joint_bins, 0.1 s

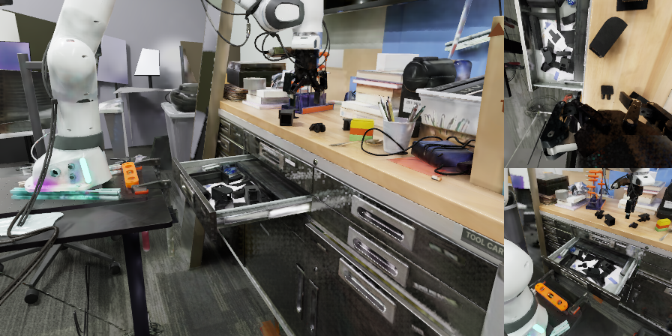R joints 10 24 -17 -97 9 122 71, 664 -58 84, 1 2 -100, 99 15 2, 84. Camera 135 -1100 257, 30 90 -31, 95 -32 0

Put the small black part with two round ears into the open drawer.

127 130 128 132 129 126 128 255
